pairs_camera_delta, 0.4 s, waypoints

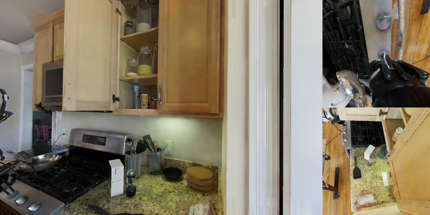R -878 482 749, 18 90 41, -45 44 -78, 17. Camera 519, 2 -100 1

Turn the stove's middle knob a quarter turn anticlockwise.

position x=+0 y=+8 z=+1 rotation rx=-0.6 ry=-6.1 rz=-2.9 grip=-17
